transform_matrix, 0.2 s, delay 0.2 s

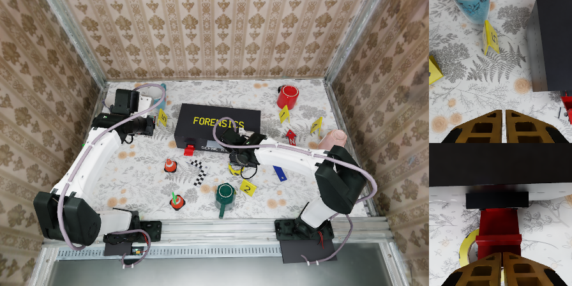R 252 -96 78, 40 -5 -91, -15 -99 -1, 0. L 332 245 202, 58 -11 -81, -18 -98 0, 0. Camera -159 8 901, 51 0 -86, -1 -100 -1
right matrix: 0.903 -0.152 0.401 0.252 -0.144 -0.988 -0.051 -0.096 0.404 -0.012 -0.915 0.078; gripper: 0.000
left matrix: 0.797 -0.181 0.576 0.332 -0.146 -0.983 -0.107 0.245 0.586 0.001 -0.810 0.202; gripper: 0.000

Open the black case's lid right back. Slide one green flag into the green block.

right matrix: 0.903 -0.150 0.403 0.245 -0.143 -0.989 -0.047 -0.095 0.405 -0.015 -0.914 0.096
left matrix: 0.786 -0.139 0.602 0.325 -0.102 -0.990 -0.095 0.265 0.610 0.013 -0.793 0.197; gripper: 0.015
